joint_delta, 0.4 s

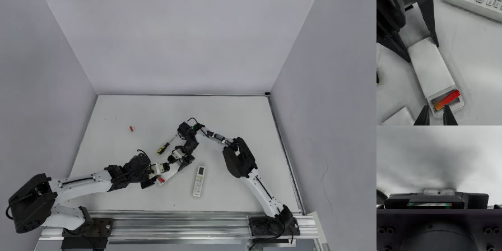R joints 43 151 124 -62 -49 -90, 281 33 15, -50 56 -66, -73 -68 -2, 54. L joints -52 83 40 -9 3 22, 213 114 72, 33 -51 -80, -93 -31 -19, 17. Camera -116 -25 964, 56 -1 -83, -1 -100 0

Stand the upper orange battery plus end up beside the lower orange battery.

R498495486516502506459 L493561612330501716499
